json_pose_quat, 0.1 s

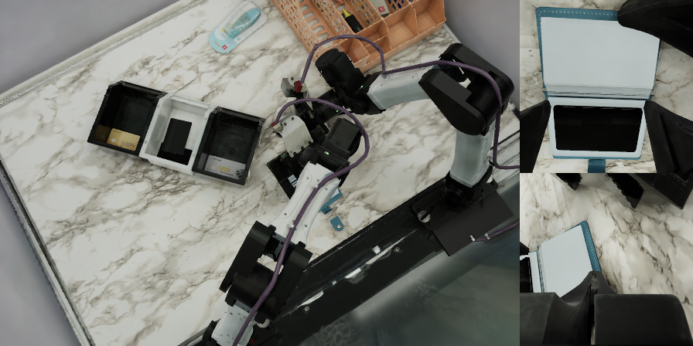R 302 -57 22, 4 93 -36, 84 -23 -50, 0. L 224 -34 35, 44 2 -90, 9 -100 2, 87. Camera 49 195 1062, 22 -14 -97, -53 -85 0
{"right": {"position": [0.302, -0.057, 0.022], "rotation": [0.491, -0.730, -0.381, -0.286], "gripper": 0.000}, "left": {"position": [0.224, -0.034, 0.035], "rotation": [0.000, -0.973, -0.044, -0.228], "gripper": 0.087}}

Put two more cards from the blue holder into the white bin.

{"right": {"position": [0.301, -0.059, 0.014], "rotation": [0.483, -0.739, -0.378, -0.279]}, "left": {"position": [0.221, -0.035, 0.028], "rotation": [0.001, -0.973, -0.046, -0.226]}}
